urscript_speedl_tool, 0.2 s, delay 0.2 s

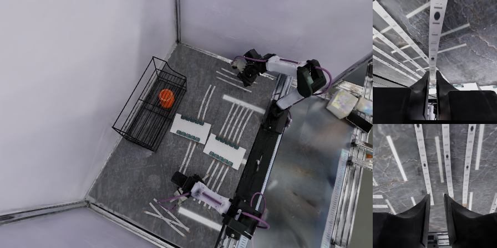R 371 1096 619, -24 96 13, 52 1 86, 22. L 84 1107 38, 16 99 6, -61 5 79, 8. Camera 1142, 1 95 31, 100 -1 0

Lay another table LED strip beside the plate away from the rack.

speedl(in_tool([-0.014, 0.013, 0.003, 0.04, -0.01, -0.04]), a=5) # right
rq_move(182) # right
speedl(in_tool([-0.061, 0.019, 0.011, -0.08, 0.00, -0.31]), a=5) # left
rq_move(255) # left
